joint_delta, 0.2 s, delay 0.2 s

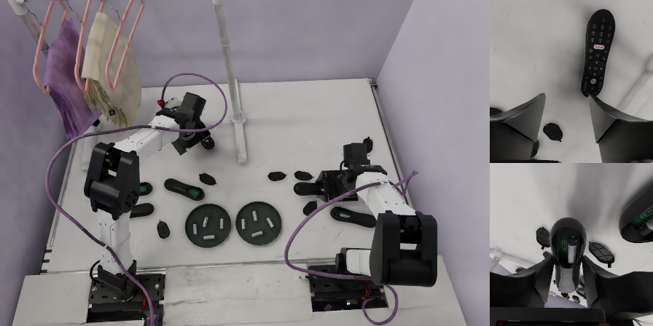R joints -5 75 38 -35 -7 85, 260 -274 54, 33 8 -94, -94 -1 -33, 41. L joints -25 120 93 -39 -20 -56, 447 130 66, 49 14 -86, 54 -83 17, 66. Camera -166 -26 967, 50 -1 -86, -5 -100 -1

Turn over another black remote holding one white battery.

R421694657353673500486 L466695825334400537501
